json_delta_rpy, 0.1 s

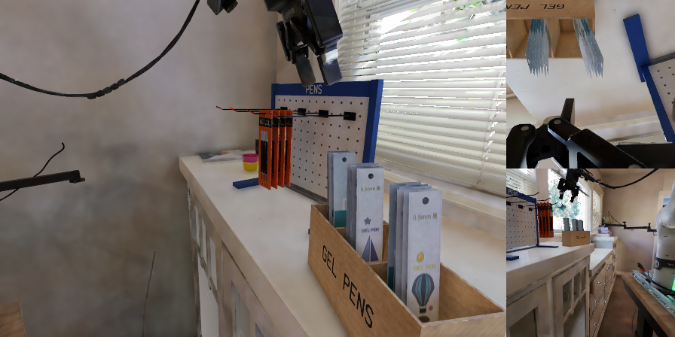R 513 -229 281, 31 -22 -93, 57 82 -1, 88. Camera 163 -463 272, 66 70 -27, 73 -68 0

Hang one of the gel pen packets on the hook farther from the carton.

{"arm": {"position": {"x": -6.9, "y": -9.7, "z": 0.0}}}
